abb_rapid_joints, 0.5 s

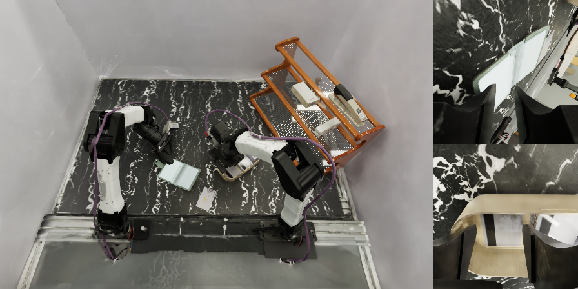R joints 41 102 65 -38 1 3, 253 -88 24, 19 15 -97, 61 -79 0, 58. L joints -7 126 82 -68 48 26, 276 153 27, -33 -71 -62, -22 -58 78, 22. Camera -179 -40 931, 51 0 -86, 1 -100 1
T_ROB_R: MoveAbsJ [40.6,102.5,64.6,-38.0,0.6,3.2], vmax, fine, tool0;
T_ROB_R: g_MoveTo 58.4;
T_ROB_L: MoveAbsJ [-6.9,126.3,82.2,-68.1,48.1,25.9], vmax, fine, tool0;
T_ROB_L: g_MoveTo 21.7;

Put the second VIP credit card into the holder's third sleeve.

T_ROB_R: MoveAbsJ [40.4,103.5,63.9,-38.1,0.3,3.0], vmax, fine, tool0;
T_ROB_R: g_MoveTo 59.4;
T_ROB_L: MoveAbsJ [-7.1,126.0,82.4,-67.5,46.6,26.0], vmax, fine, tool0;
T_ROB_L: g_MoveTo 21.8;
